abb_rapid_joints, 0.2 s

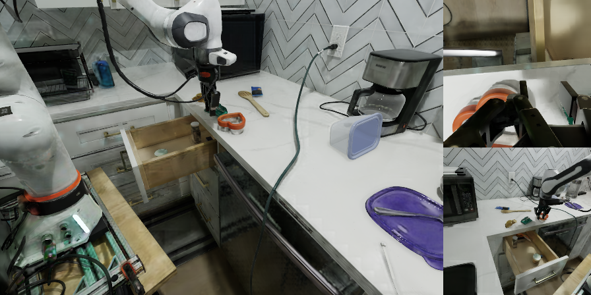R joints -3 -2 0 -131 1 129 16, 509 -22 60, 0 0 -100, 34 94 0, 40. Camera 37 -609 404, 55 62 -56, 74 -67 -1
MoveAbsJ [-2.7,-2.4,0.0,-131.2,1.4,129.5,15.7], vmax, fine, tool0;
g_MoveTo 39.6;

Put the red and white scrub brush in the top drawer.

MoveAbsJ [-3.0,-1.1,-0.3,-129.4,1.4,128.9,15.2], vmax, fine, tool0;
g_MoveTo 40.2;
